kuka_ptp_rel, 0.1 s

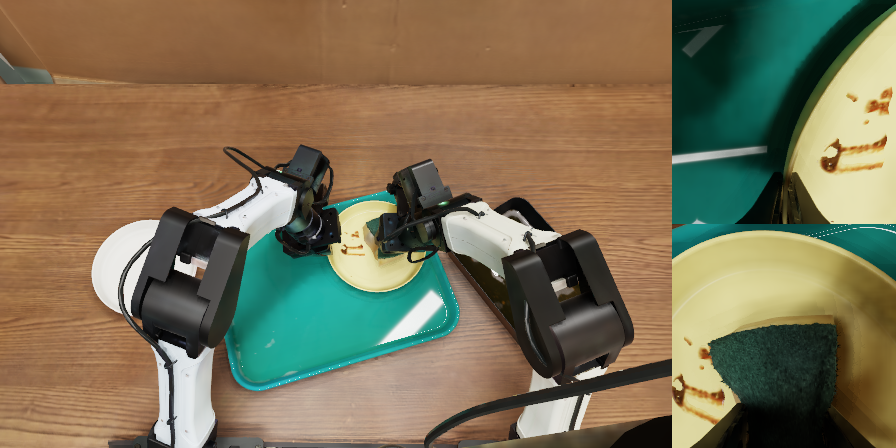R joints 22 112 66 -22 -14 19, 380 -53 31, 26 36 -90, 16 -93 -33, 35. L joints -21 120 77 -40 16 -29, 360 58 25, 2 -32 -95, 10 -94 32, 3. Camera -22 30 915, 44 1 -90, 1 -100 -1

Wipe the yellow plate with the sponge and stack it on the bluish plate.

R: PTP_REL {A1 0.19, A2 0.34, A3 0.05, A4 1.15, A5 -1.48, A6 0.76}
R: GRIP(31.2)
L: GRIP(0.0)
